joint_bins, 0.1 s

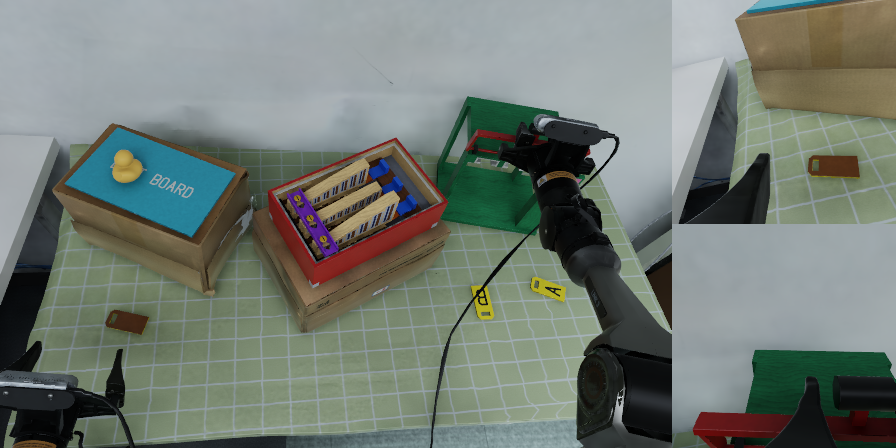R joints -8 98 -67 -10 -14 10, 526 -381 298, 96 -13 -24, -14 -99 -1, 46. L joints 5 0 3 1 22 13, 174 310 160, 93 7 -37, -2 -98 -22, 100. Camera 5 2 849, 51 -7 -86, 1 -100 9

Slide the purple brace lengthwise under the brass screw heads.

129 126 130 130 128 126 118 128 128 128 128 128 128 255
